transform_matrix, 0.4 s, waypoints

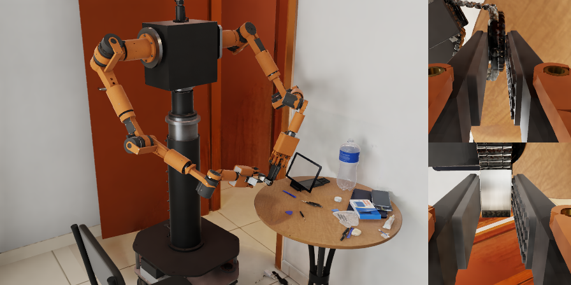R 418 79 105, -11 93 -36, -16 -37 -91, 19. L 449 118 112, -16 -37 -91, 34 85 -40, 11. Base. Camera 1562 -1242 898, -69 64 -34, 68 74 0
right matrix: 0.981 -0.160 -0.105 0.418 0.039 -0.372 0.927 0.079 -0.188 -0.914 -0.359 0.105; gripper: 0.019
left matrix: -0.929 0.335 -0.157 0.449 0.370 0.851 -0.372 0.118 0.009 -0.404 -0.915 0.112; gripper: 0.011
base: 0.000 0.000 0.000

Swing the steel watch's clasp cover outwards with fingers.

right gripper: 0.013
left gripper: 0.004
